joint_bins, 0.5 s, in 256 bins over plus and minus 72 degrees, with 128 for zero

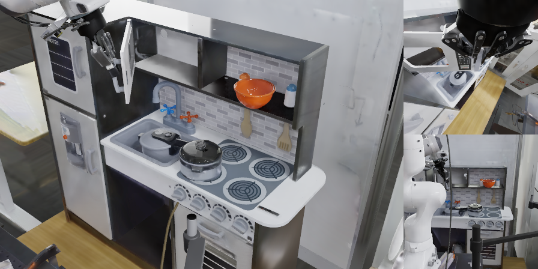R joints 7 -9 -4 -131 -24 130 71, 539 -28 297, 22 -29 -93, -80 -60 0, 18. Camera -218 -887 778, 68 52 -52, 60 -80 0

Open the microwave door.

130 129 135 131 129 118 149 1
